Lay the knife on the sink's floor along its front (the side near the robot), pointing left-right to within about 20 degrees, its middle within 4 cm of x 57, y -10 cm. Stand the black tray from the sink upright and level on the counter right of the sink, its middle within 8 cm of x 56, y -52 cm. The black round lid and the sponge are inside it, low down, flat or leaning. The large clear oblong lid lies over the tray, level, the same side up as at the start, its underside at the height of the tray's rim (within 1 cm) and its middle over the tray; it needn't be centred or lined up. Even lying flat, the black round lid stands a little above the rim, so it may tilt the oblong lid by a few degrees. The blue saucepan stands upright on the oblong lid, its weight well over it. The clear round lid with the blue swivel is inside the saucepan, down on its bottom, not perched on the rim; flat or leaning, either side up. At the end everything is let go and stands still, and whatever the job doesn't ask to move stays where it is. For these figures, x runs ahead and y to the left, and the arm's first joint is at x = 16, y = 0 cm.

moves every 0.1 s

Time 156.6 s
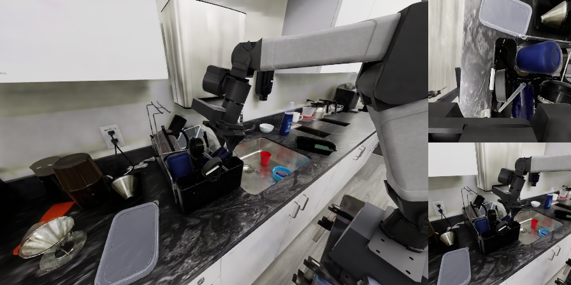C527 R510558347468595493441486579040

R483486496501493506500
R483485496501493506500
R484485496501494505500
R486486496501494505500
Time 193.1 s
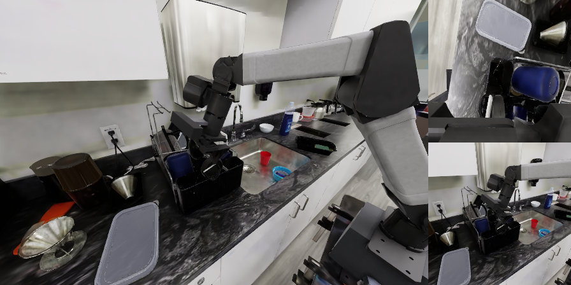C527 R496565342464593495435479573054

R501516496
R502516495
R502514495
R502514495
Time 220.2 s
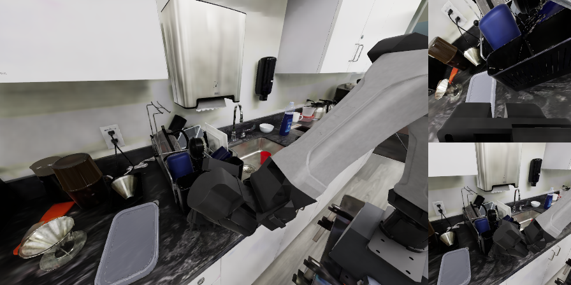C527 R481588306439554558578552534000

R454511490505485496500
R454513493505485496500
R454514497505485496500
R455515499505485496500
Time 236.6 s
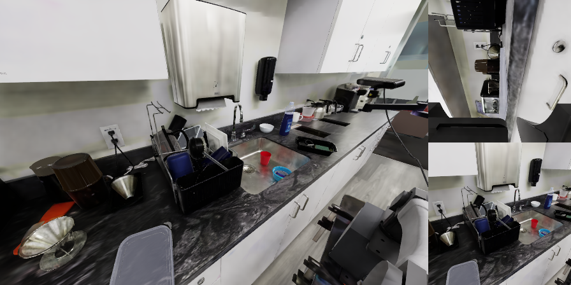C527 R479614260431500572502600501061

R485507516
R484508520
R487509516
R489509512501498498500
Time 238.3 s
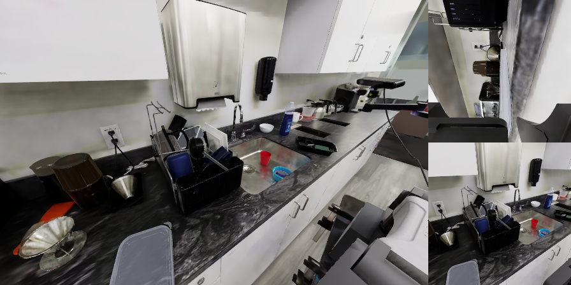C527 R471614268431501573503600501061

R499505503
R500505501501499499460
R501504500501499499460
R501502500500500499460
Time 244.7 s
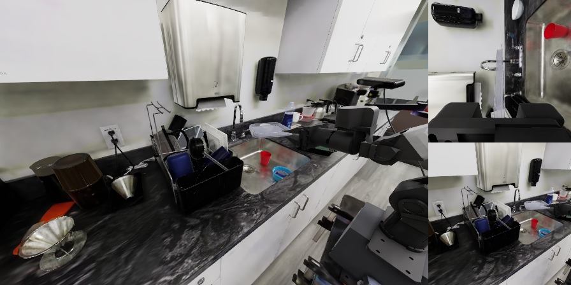C527 R569554372475522594510597480013

R527495525500506504490
R526495524500505504490
R526496523500504504490
R528497523501503504490
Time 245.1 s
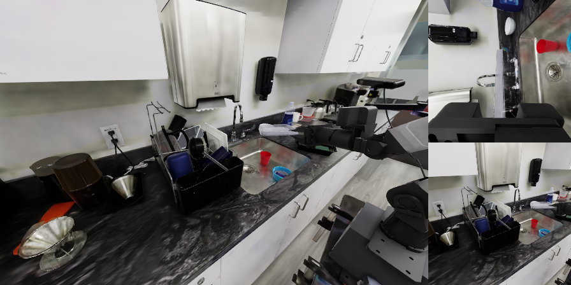C527 R581557380484525596507597476013

R528497522502502503490
R528499521502501503490
R528500519502500502490
R528501519502500502490
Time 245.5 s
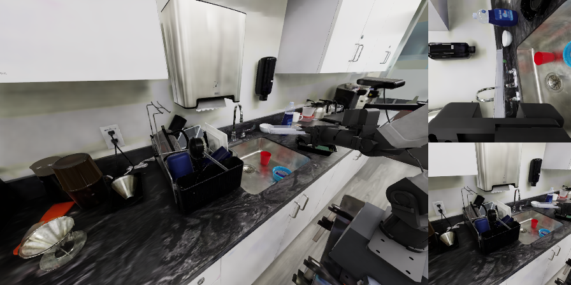C527 R593560387490526596501597474013

R528501517
R529502517503498501490
R530502516503498500490
R530503515503497500490
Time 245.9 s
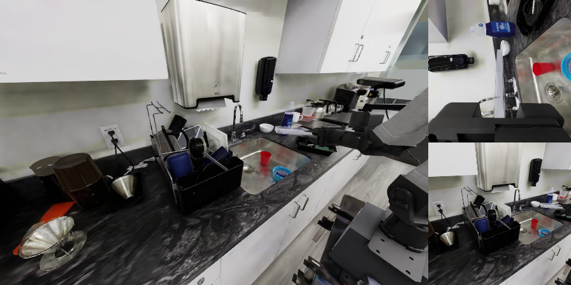C527 R606564393493526596498596474013

R531502514504496500490
R531502514505496500490
R530504513505496499490
R530505513504496499490
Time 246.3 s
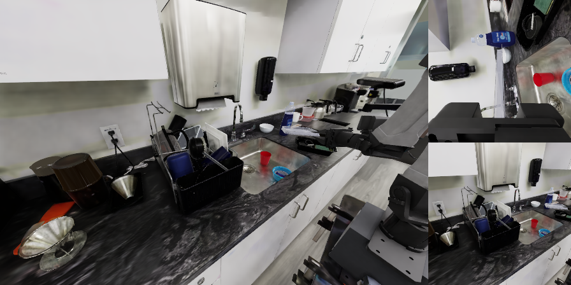C527 R619567398493523597497597476013

R530505513504496499490
R532504514505496499490
R533504514505496498490
R533505513504497498490
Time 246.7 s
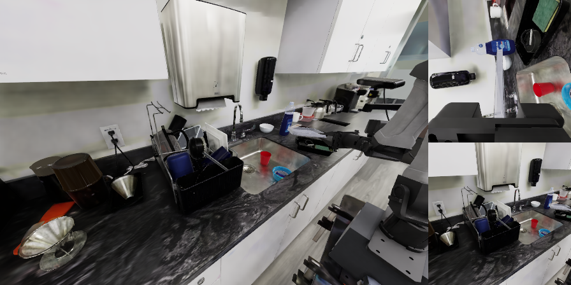C527 R632571403493521597496598479013

R531505512504497498490
R528503512505497498490
R524502510504497498490
R519501508504498498490
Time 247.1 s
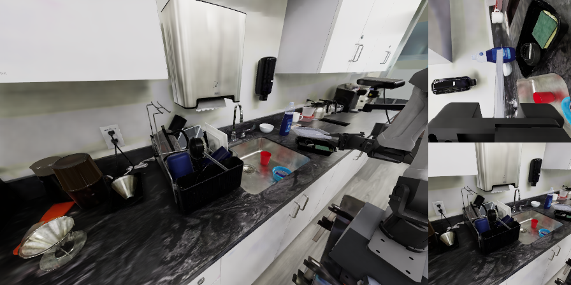C527 R642574406493518598497598481013

R515500507503498498490
R512501506503498498490
R508499504502498498490
R507499503
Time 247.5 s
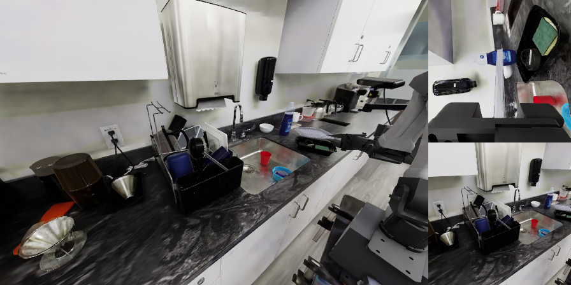C527 R646575408492517598497598483013

R507498504502499498490
R508500505
R508501504
R506500503
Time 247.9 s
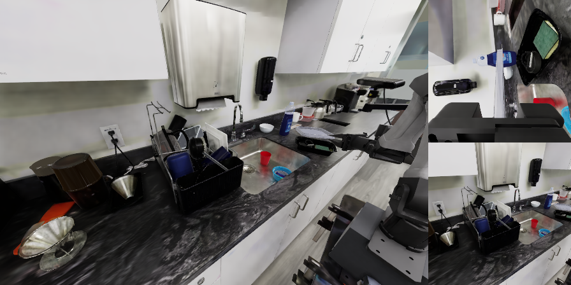C527 R648576409492516598498599484013

R506499503
R506499503
R505499502
R503499502
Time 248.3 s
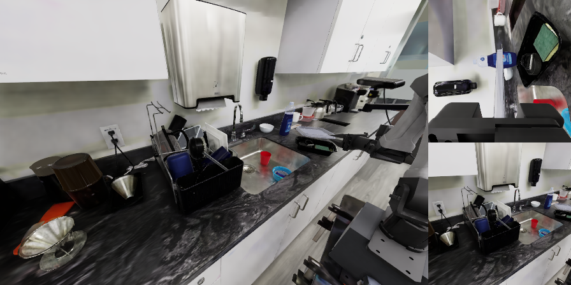C527 R649576409492516598498599484013

R502499501
R501499502
R501499502
R501499502
R501499501
hold
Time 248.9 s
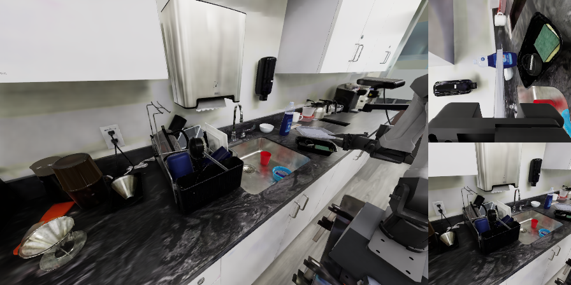C527 R650576409491516598499599484013

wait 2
R502500501501500500490
R503501501
R505503502502500500490
R507503503
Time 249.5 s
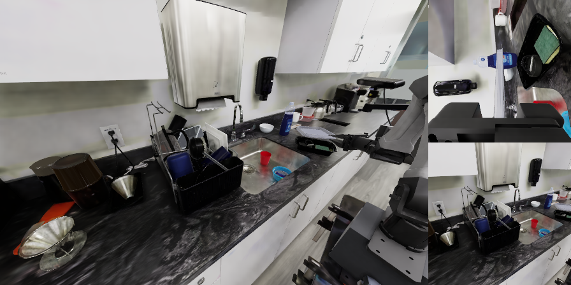C527 R651577410491515599499599485013

R511506504503499501490
R514507505503499501490
R521513507504498502490
R526517510505497503490
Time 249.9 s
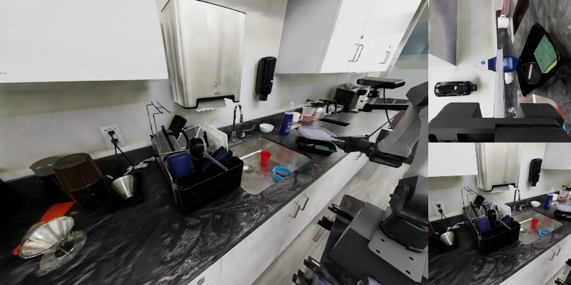C527 R657581413491510599501599490013

R530521511506496504490
R518514506503497504490
R516514506503496504490
R518513509504495503490
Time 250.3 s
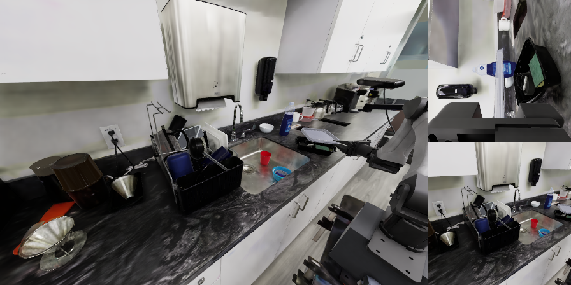C527 R666587416488505599501600495013

R519514508504496503490
R513518503502498504490
R507517501501498504490
R502511502501498503490
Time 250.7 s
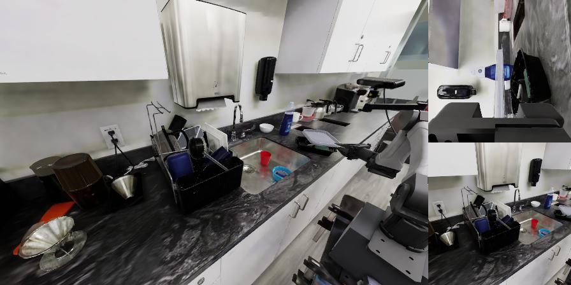C527 R671594418486502599500600498013

R500511500500499503490
R500510500
R500511500
R500512499
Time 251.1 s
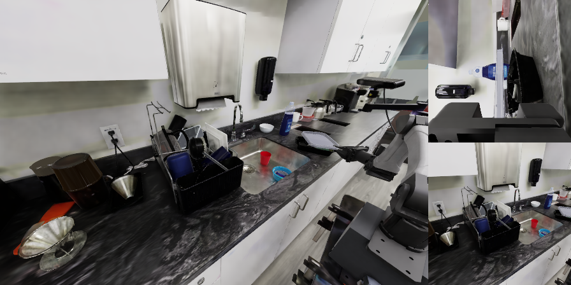C527 R671597418485502599500600498013

R500510499
R500508500
R500507500
R500506500
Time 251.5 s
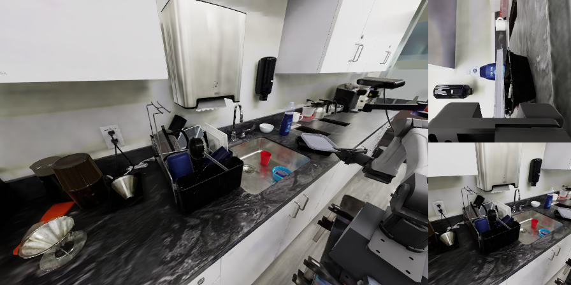C527 R671601418485502599500600498013

R500506499
R500504499
hold
hold
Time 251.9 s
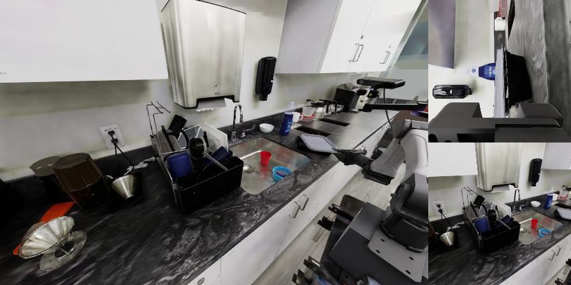C527 R671602418485502599500600498013

hold
R500499499500500502531
R500500500500500502531
R500500500500500502526
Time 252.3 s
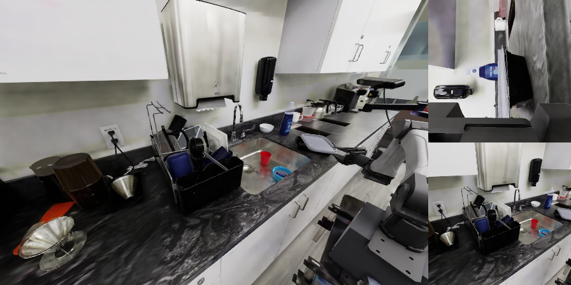C527 R671602418485501599498600498042

R500501500500500501505
hold
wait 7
R500500498
R500500496
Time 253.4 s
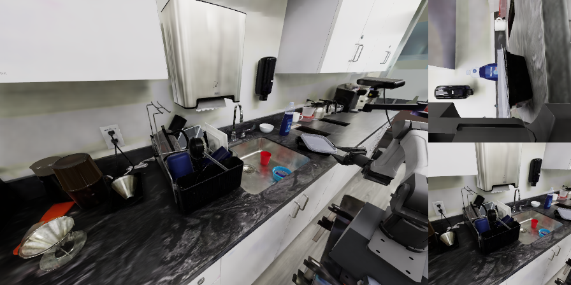C527 R671602418485501599498600499045

R501500490498500500500
R501501484497500500500
R501502476495500500500
R502497473494499498500
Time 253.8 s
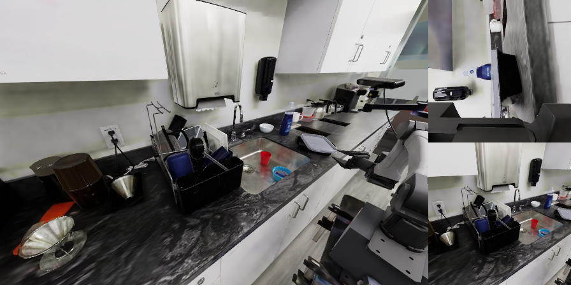C527 R672606412486506599494600493045

R504490468492499495500
R506480464492498492500
R506475471496498489500
R501474476497497488500
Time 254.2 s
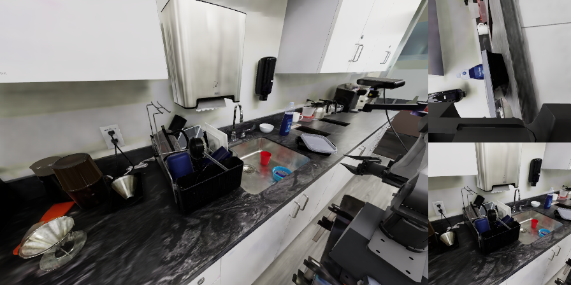C527 R674606401486518597492598481045

R493478479496497491500
R481476482493497492500
R477472485492498492500
R472468489491499491500
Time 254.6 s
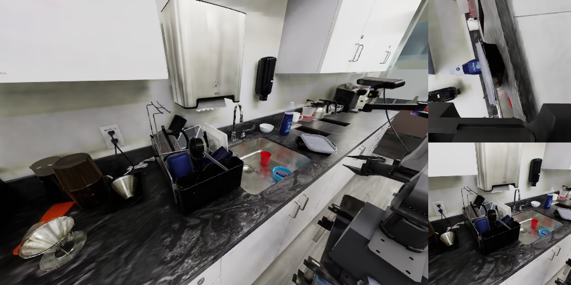C527 R668602393483529594490595469045

R469468492489500489500
R465474495485500488500
R460481499483498487500
R460489504482497484500
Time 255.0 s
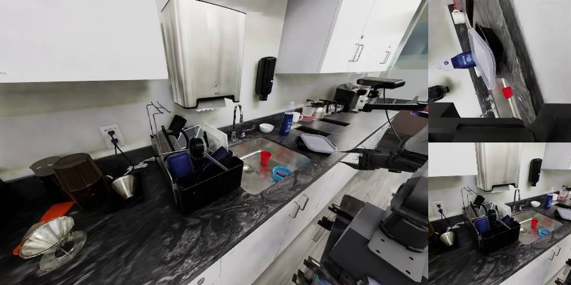C527 R655595391481546587493588452045

R461495506482497483500
R462501507481497483500
R462504507480497483500
R464506507480497481500
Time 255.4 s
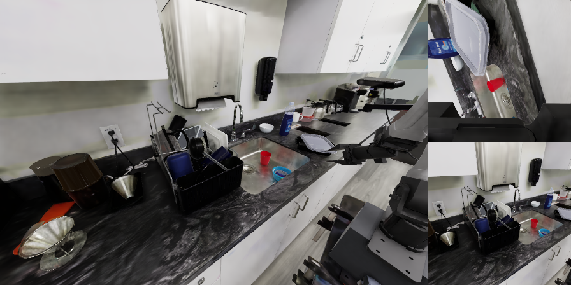C527 R640597393480566572505574433045

R466503509481496480500
R471499512483495478500
R474494516485493477500
R475493516486492476500
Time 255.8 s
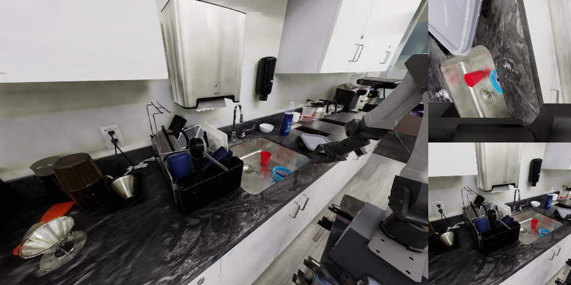C527 R625601394484584552522554419045

R475493516487491476500
R475495514488491476500
R475499512487490476500
R476507508486490477500
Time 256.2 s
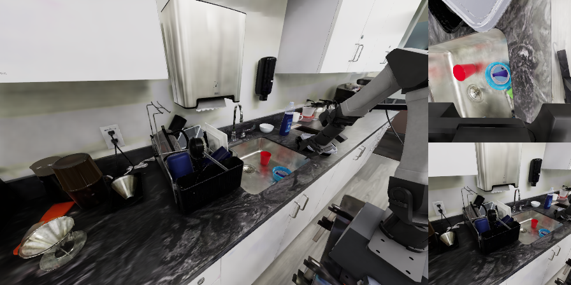C527 R614599399495593537541536416045

R477512506485489477500
R480513504486488477500
R481512505487487477500
R484513504488486477500
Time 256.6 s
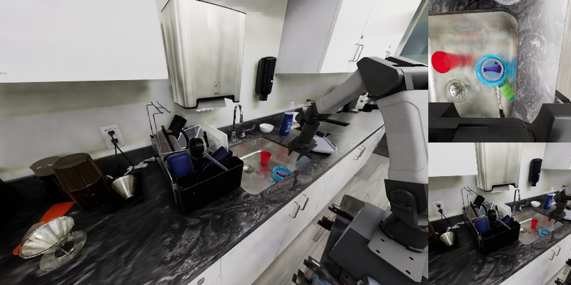C527 R604604400509598520556511418045

R485515504489485477500
R488518501489484477500
R489519500489484477500
R491520499489483477504
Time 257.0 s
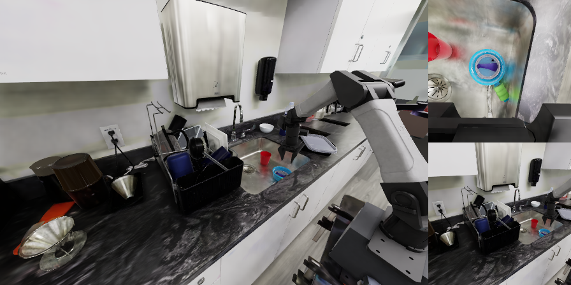C527 R598611401525596508568488428045

R493521499490483477500
R495522498491482478505
R496523497491481478500
R497524496491480478505
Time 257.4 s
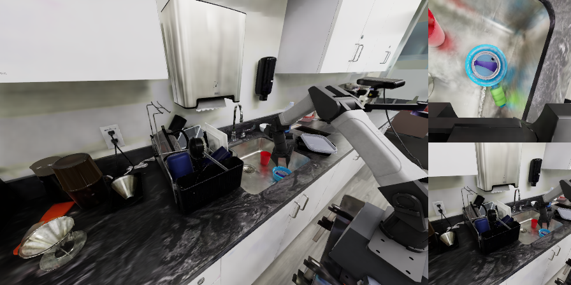C527 R595621400542591504575468442049

R497523496491480478500
R500513497493485483500
R500510498494486484500
R500507501496487485500
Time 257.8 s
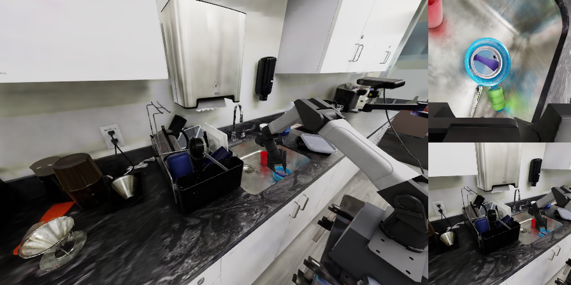C527 R594628399554584504576453456052

R499507501497487486500
R498507497495488487500
R498505497495489489500
R498504499497490490500
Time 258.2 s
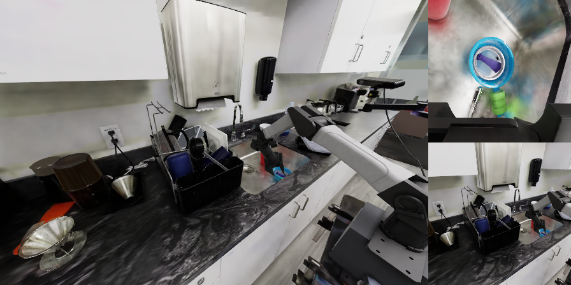C527 R593633399561579506575444464052

R499501500497491491500
R498500499497491492500
R497502499497491492500
R497500498497492493500
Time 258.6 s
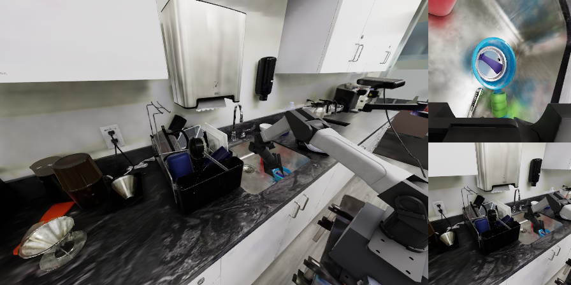C527 R593635399565576507574440469052

R497500498497493493500
R498499498497493493500
R498498499499494494500
R498496499499495495500
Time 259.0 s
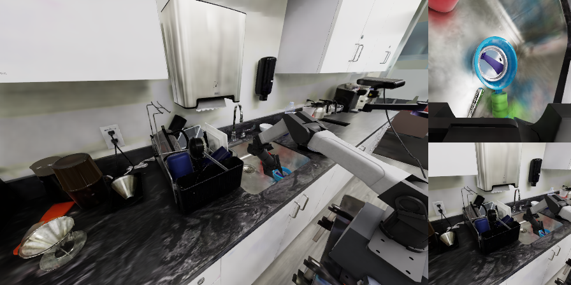C527 R593636399567574508573437471052

R498496498499495496500
R498496498498496497500
R498496498498496497500
R498496498499496497500
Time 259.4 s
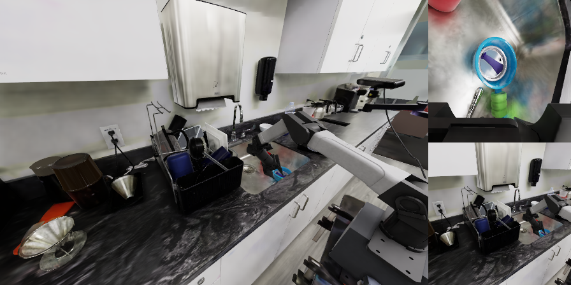C527 R592635399568573509572436474052

R499498499499497498500
hold
hold
hold
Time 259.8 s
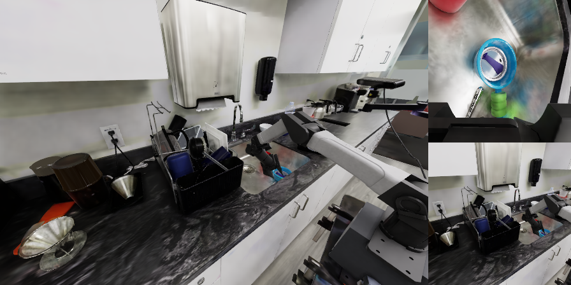C527 R592635399569572511572435476052

hold
R503502499
R504503499
R509508500
R513513500
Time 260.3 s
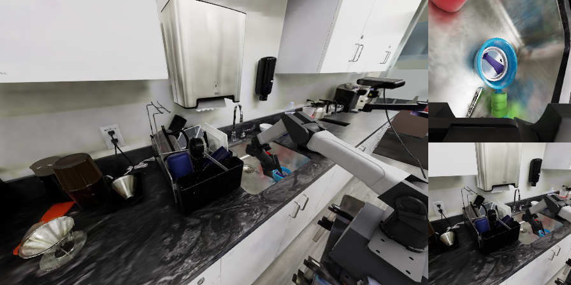C527 R592636399569572512572435476052

R518518500
R523520498
R524519496
R522517495497501499500
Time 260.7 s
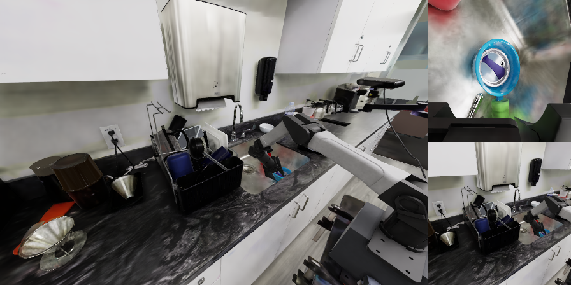C527 R596640400568572512572435476052

R518515496
R515513497
R513510496
R512510496
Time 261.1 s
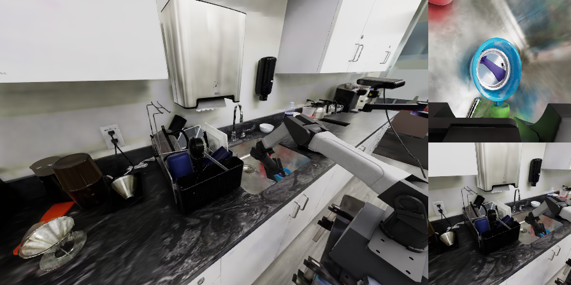C527 R599643400568572512573435477052

R512511496
R513512497
R512510496
R513509496
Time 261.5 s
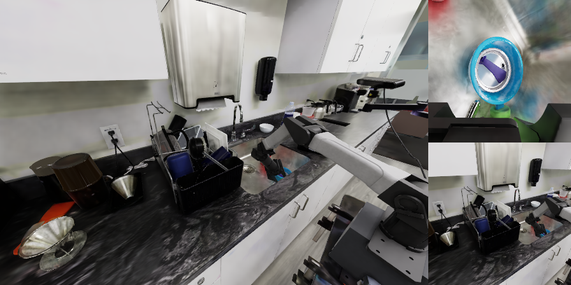C527 R600645400568572512573435477052

R512509497
R511508497
R510507496
R508506496
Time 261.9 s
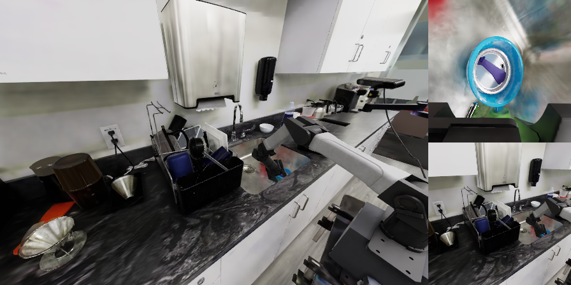C527 R601645400568572512573435477052

R507506496
R507506496
R506505496
R504503497499500500460
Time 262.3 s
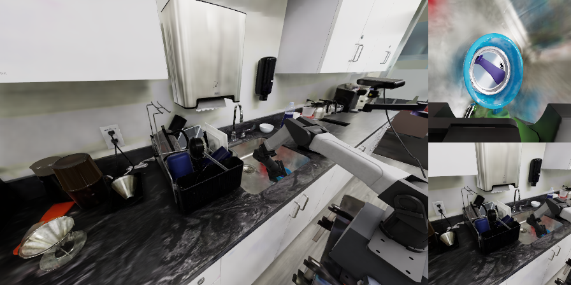C527 R603647399568572511572435477045

R501501499500500500460
R500499500500500500462
R500498500500500500466
R500498500500500500466
